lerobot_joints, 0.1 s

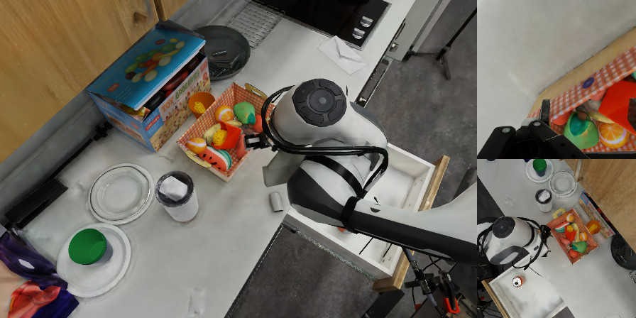R joints 5 25 2 -95 -17 137 45, 747 54 355, 33 -15 -93, 46 89 2, 70. Camera 514 348 1004, 34 -29 -89, -64 -77 0
{"j1.pos": 5.3, "j2.pos": 24.9, "j3.pos": 1.5, "j4.pos": -95.2, "j5.pos": -16.6, "j6.pos": 137.2, "j7.pos": 44.9, "grip.pos": 80}

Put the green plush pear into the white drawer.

{"j1.pos": 7.9, "j2.pos": 37.4, "j3.pos": -3.0, "j4.pos": -80.3, "j5.pos": -23.0, "j6.pos": 140.0, "j7.pos": 49.2, "grip.pos": 80}
